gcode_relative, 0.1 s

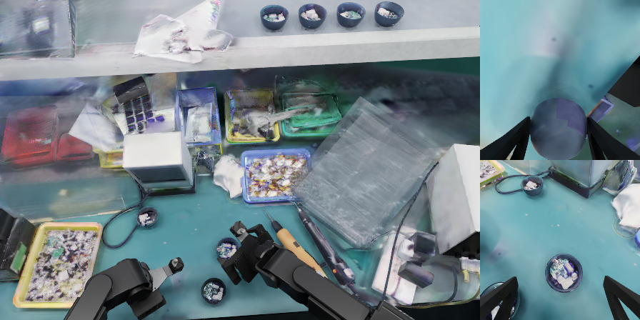R 397 9 97, 52 56 -65, 71 -71 -5, 91. L 305 222 52, 1 0 -100, -87 -49 -1, 58. Camera 111 13 940, 54 -4 -84, -7 -100 0

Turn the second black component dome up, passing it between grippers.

T1 G91 G1 X-0.1 Y-0.3 Z-0.3 A-0.3 B0.1 C-0.2 S91.9
T2 G91 G1 X-0.4 Y0.9 Z-5.8 A0.0 B0.1 C0.2 S46.7
